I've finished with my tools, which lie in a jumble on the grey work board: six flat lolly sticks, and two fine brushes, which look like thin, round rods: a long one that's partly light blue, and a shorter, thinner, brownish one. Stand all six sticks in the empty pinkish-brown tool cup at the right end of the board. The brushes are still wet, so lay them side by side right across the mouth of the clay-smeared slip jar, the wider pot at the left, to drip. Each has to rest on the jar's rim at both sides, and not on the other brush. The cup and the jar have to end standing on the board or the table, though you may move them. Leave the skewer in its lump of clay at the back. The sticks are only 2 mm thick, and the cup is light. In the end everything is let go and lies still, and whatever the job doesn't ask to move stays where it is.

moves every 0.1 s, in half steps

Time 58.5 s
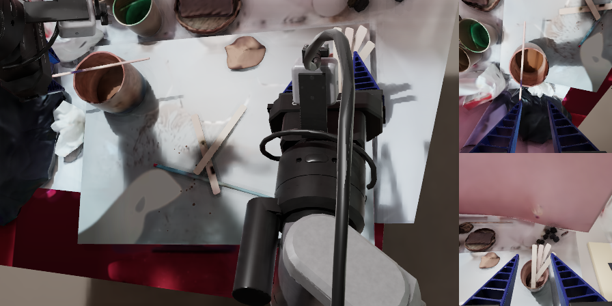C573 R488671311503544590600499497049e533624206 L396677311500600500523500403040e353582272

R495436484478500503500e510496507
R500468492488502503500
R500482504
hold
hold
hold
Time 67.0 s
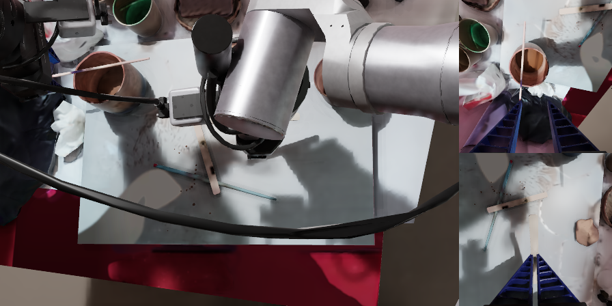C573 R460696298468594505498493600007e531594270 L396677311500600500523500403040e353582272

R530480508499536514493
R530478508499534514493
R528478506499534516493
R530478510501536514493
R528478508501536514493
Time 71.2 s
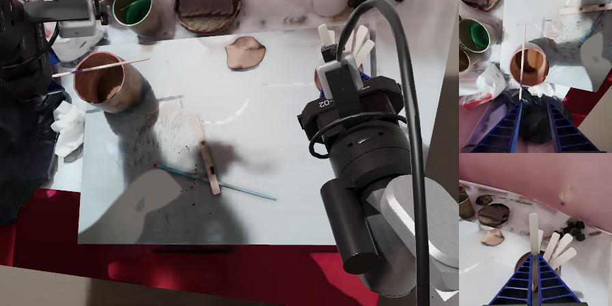C573 R486693316472546584595500532014e535623208 L396677311500600500523500403040e353582272

R502504496500500500511
R502498494
R481490479498500500500
R458488462494500500500
R438494457490500499500
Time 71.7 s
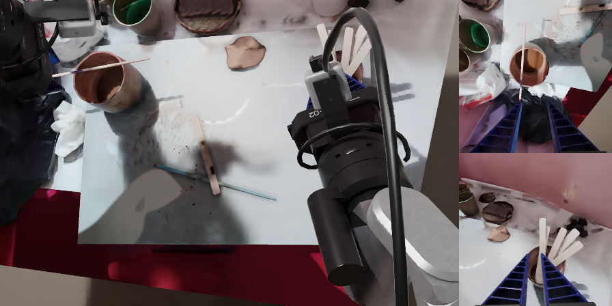C573 R483692312473549583595499531020e535623207 L396677311500600500523500403040e353582272

R434500462490500497500e474510491
R445500473492498500500e474512493
R447506473488500499500
R441512471484500495500
R447502479490498499500
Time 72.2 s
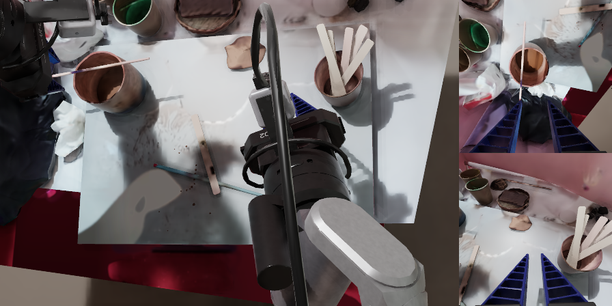C573 R469693304475558577595500531020e528626208 L396677311500600500523500403040e353582272

R453504481486498497500
R445514477478500493500
R429510478476498495500
R439512477474498493500
R445514479474500491500
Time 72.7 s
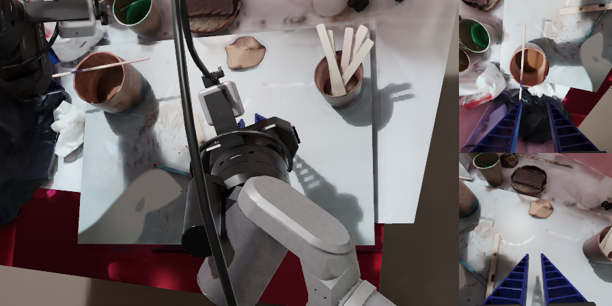C573 R456697298479575563595500531020e519629217 L396677311500600500523500403040e353582272

R447514481474500493500
R453514481474498493500
R459512484474498491500e456498564
R463512486474500491500e460492570
R466510490478500491500
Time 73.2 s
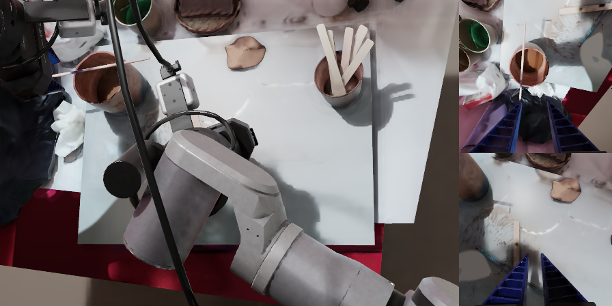C573 R445701293486589543595500532020e507629230 L396677311500600500523500403040e353582272

R478506495488500495500
R484506495488500497500
R485508489484500495500e487486549
R482504495488500495500e491482556
R490504499494498494500
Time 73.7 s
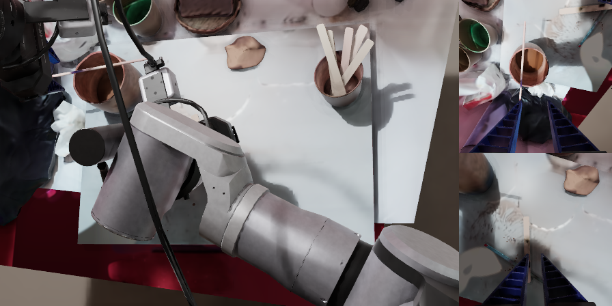C573 R440703292489594533595500532020e502627240 L396677311500600500523500403040e353582272

R490506493492500496500
R486504493492500498500
R492502498e500484534
R492504496496500500500e504482538
R494504500496498496500
